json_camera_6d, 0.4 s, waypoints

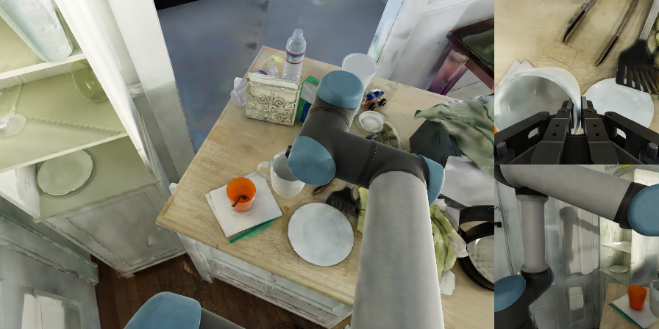R 147 24 774, -4 53 85, 94 31 -15, 7. Camera 822, 0 -52 -85
{"arm": {"position": [0.147, 0.024, 0.774], "rotation": [0.346, -0.790, 0.505, 0.937, 0.314, -0.151], "gripper": 0.007}}

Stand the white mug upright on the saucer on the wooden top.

{"arm": {"position": [0.230, 0.115, 0.724], "rotation": [0.346, -0.794, 0.499, 0.937, 0.321, -0.139], "gripper": 0.000}}
